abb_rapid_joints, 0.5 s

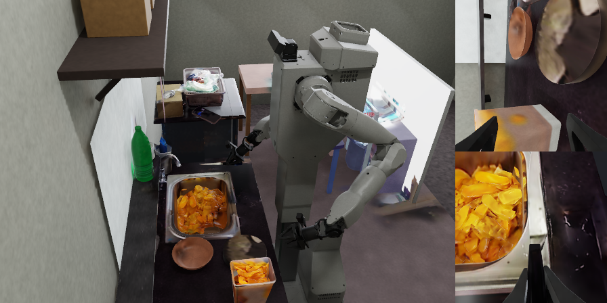R joints 35 -42 20 120 -47 -18 -37, 324 -246 83, 70 0 -71, -2 -100 -1, 14. L joints -59 -2 38 -117 -66 -42 3, 159 442 162, 89 -14 -43, -45 -10 -89, 63. Camera 509 1586 1419, -8 -82 -56, -100 10 0
T_ROB_R: MoveAbsJ [34.8,-42.0,20.3,119.8,-47.0,-17.7,-36.6], vmax, fine, tool0;
T_ROB_R: g_MoveTo 14.1;
T_ROB_L: MoveAbsJ [-58.5,-2.0,37.5,-116.7,-65.5,-42.2,3.3], vmax, fine, tool0;
T_ROB_L: g_MoveTo 63.2;

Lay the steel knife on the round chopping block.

T_ROB_R: MoveAbsJ [28.9,-44.1,28.5,120.0,-37.2,-17.7,-27.5], vmax, fine, tool0;
T_ROB_R: g_MoveTo 0.0;
T_ROB_L: MoveAbsJ [-59.1,-0.5,39.9,-116.3,-60.9,-44.8,8.0], vmax, fine, tool0;
T_ROB_L: g_MoveTo 62.7;
